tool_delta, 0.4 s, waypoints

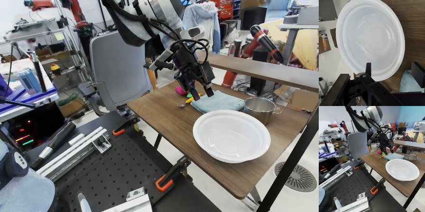R 104 282 455, 33 83 -45, -48 56 68, 64. Camera 427, -8 55 83, 99 14 0

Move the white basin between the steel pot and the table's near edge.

R514498489499501500499
